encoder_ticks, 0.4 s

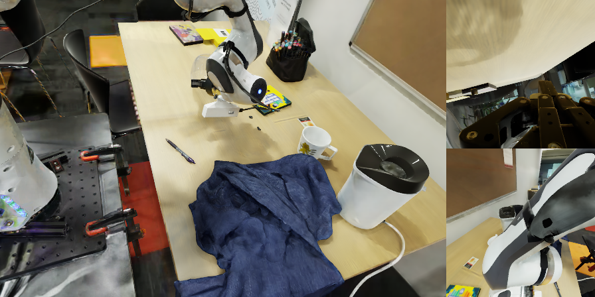R joints 22 51 -7 -102 83 112 -135, 519 361 91, -20 87 -46, -97 -10 24, 2. Camera 222 -447 653, 34 60 -72, 92 -37 13
2297,2625,1974,884,2991,3322,512,2

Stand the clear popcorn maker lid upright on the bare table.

2315,2692,1978,961,2945,3293,544,0
